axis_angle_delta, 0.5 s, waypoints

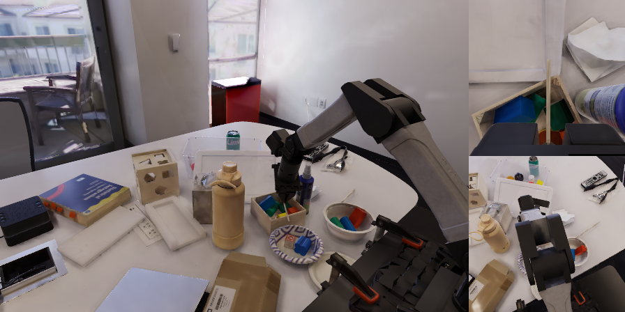R 496 -115 79, 35 -33 -88, -67 -74 1, 2. Camera 35 516 625, 66 -60 -45, -66 -75 2

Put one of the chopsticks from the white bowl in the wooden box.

position: 1.1 0.0 -1.2; rotation: -0.52 -0.73 0.44 3.4; gripper: 0.0
